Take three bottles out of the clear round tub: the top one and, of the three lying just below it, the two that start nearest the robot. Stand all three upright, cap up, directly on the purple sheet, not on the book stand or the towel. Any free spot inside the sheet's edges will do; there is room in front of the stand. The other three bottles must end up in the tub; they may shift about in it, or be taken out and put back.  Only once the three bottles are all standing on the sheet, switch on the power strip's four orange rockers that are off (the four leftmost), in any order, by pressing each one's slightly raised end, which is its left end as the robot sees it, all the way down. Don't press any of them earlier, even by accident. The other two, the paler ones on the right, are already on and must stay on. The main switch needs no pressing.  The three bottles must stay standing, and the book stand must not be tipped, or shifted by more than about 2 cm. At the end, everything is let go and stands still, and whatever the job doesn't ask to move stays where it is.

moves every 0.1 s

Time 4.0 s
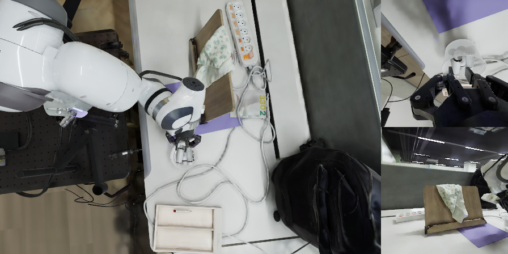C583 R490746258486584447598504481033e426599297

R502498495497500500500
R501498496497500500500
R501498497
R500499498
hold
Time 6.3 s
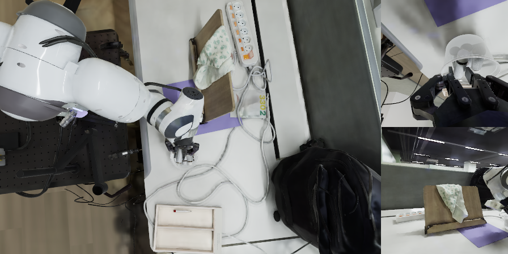C583 R488754250485581443598505480034e432604294

R503504502503500498500
R503503503503499498500
R502503503503499498500
R502503503503499498500
R501502502
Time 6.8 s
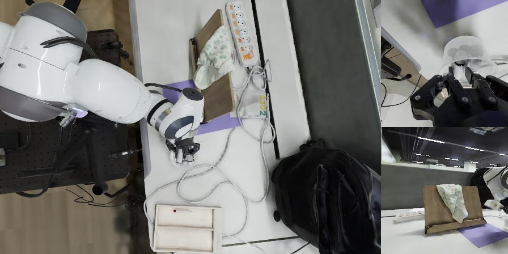C583 R489754250486582444598504481034e432605293

hold
hold
R498500500
R498500501
R498500501
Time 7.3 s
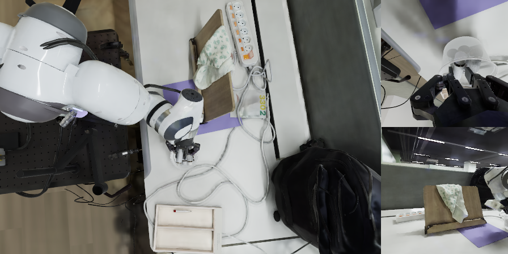C583 R489755250487582445598503481034e432605293

R498499501
hold
hold
hold
hold
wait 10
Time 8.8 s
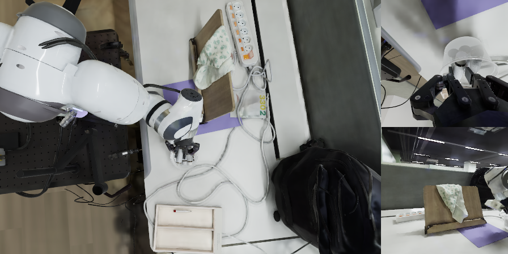C583 R489755250487583445598503481034e431604293

hold
hold
R500501500500501501466
R500500500500501501466
R500500500500501500470
R500500500500501500477
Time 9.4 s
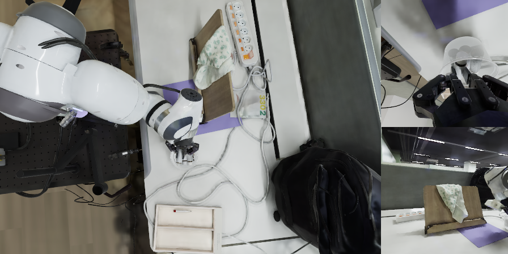C583 R489755250487583445598503481023e431604293

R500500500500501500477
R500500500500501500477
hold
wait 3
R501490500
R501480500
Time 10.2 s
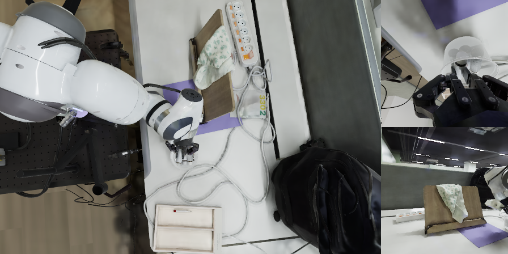C583 R489754251486583446598503480023e431604294

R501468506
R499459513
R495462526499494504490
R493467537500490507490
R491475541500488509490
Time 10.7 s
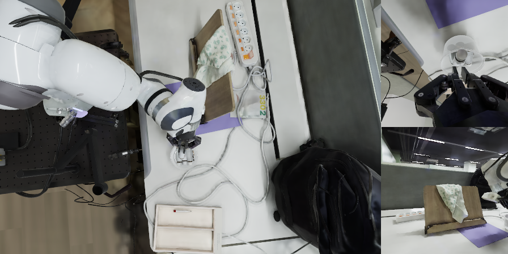C583 R491743258487583446599506485012e425598299

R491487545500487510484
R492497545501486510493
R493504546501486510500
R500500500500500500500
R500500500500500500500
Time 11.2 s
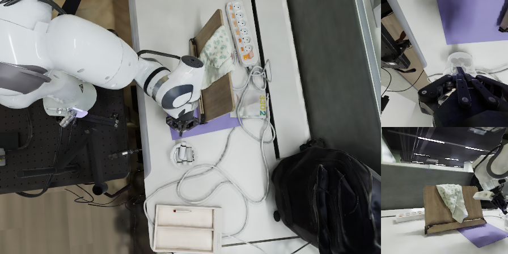C583 R490742272486583446599515498000e423596304

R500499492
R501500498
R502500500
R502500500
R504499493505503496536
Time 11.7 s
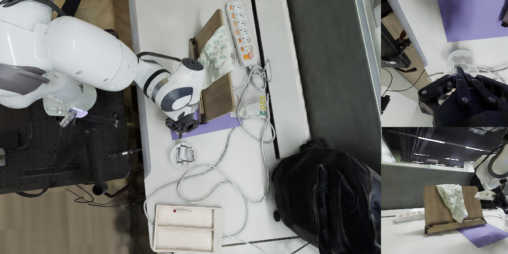C583 R489742270486583446599514496002e423596303

R506497487510506493536
R507497480514507491532
R506496476514507490524
R504498479512506491514
R502500485510505493505
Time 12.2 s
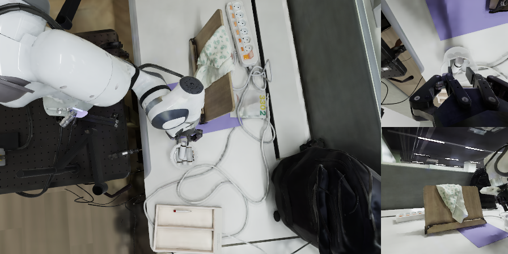C583 R492741263491591460599505489036e420595300

R501502491508504495500
R500503494507503496500
R500504494506503496500
R500505493506503496500
R500505492506503496500
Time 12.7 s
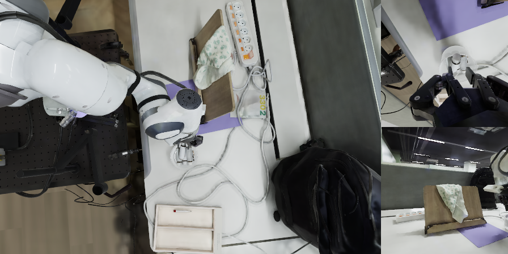C583 R493741260494595468599501484036e418595298

R499505494505502497500
R499505497503501498500
R499505500
R499505501
R499505501
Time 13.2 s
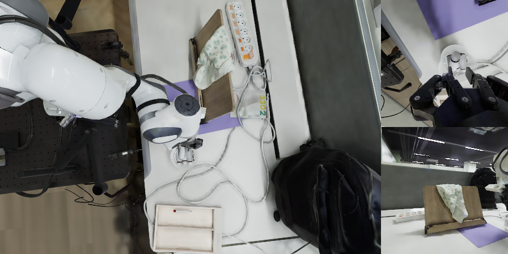C583 R493741259495595470598500482036e418595297

R499505501
R499505501
R499504500
R500503500
R500502499
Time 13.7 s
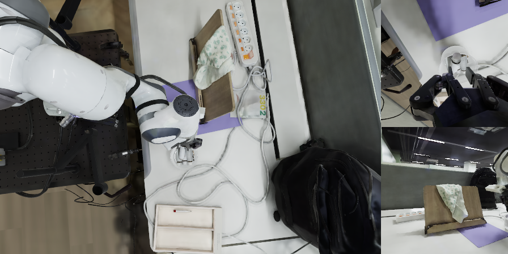C583 R493742259495596471598500482036e418595296

hold
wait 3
R501509497
R501516495499499500500
R501521493
R502522492
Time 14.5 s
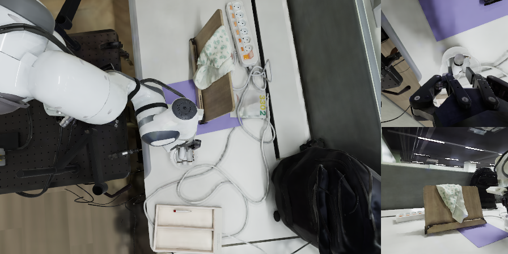C583 R492746258495596472599500484036e420596295

R504519494
R505515495497501500500
R506512496497501499500
R506510497497502499500
R506510496497502499500
